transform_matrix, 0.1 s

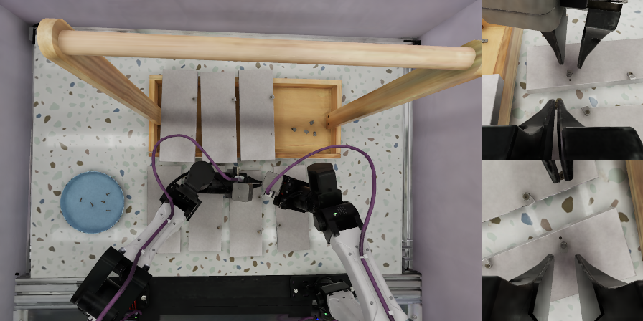R 291 -193 49, 15 49 -86, 94 -35 -3, 23. L 318 -110 70, -7 -98 -19, -100 7 2, 5. Camera 378 -20 900, 1 -6 -100, -2 -100 5
right matrix: 0.314 0.937 0.154 0.291 0.797 -0.348 0.494 -0.193 0.516 -0.032 -0.856 0.049; gripper: 0.023
left matrix: 0.007 -0.997 -0.071 0.318 -0.191 0.069 -0.979 -0.110 0.982 0.020 -0.190 0.070; gripper: 0.005

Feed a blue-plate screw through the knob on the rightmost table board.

right matrix: 0.244 0.929 0.278 0.288 0.575 -0.370 0.730 -0.195 0.781 -0.018 -0.625 0.068
left matrix: 0.008 -0.997 -0.071 0.318 -0.191 0.068 -0.979 -0.110 0.982 0.022 -0.190 0.070; gripper: 0.000
